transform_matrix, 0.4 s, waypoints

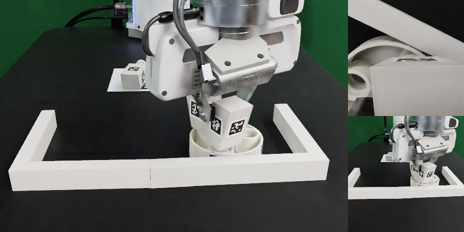R 633 33 88, 0 0 -100, 43 -90 0, 34. Camera 1094 -73 305, -89 8 -44, 10 100 -1
matrix: 0.903 0.429 0.002 0.633 0.429 -0.903 0.002 0.033 0.003 -0.001 -1.000 0.088; gripper: 0.034

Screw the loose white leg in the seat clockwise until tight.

matrix: 0.932 0.362 0.001 0.631 0.362 -0.932 0.002 0.034 0.001 -0.001 -1.000 0.087; gripper: 0.000
